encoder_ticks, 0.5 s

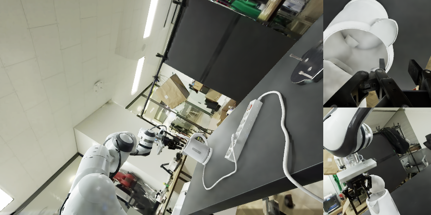R joints 28 60 6 -49 -15 121 40, 737 415 196, 23 -1 -97, 5 100 0, 42. Camera -77 -552 315, 75 65 13, 41 -29 -86
2369,2734,2118,1493,1880,3421,2500,42

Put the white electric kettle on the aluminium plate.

2366,2749,2112,1466,1881,3475,2522,42
